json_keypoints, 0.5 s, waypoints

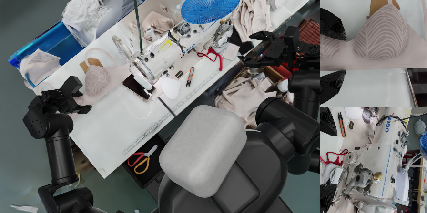R 271 -445 193, 77 29 -57, 36 -93 1, 92. L 518 189 57, 0 -38 -92, -100 -1 0, 60. Camera 156 56 1075, 14 -11 -99, -61 -79 0
{"right": {"points": [178.5, -480.2, 260.6, 250.5, -392.7, 192.0, 291.3, -497.4, 193.3]}, "left": {"points": [517.5, 234.5, 167.9, 477.6, 188.5, 57.0, 557.9, 188.9, 57.0]}}

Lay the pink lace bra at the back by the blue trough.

{"left": {"points": [551.3, 211.3, 127.7, 522.6, 163.5, 16.5, 587.8, 169.4, 16.4]}}
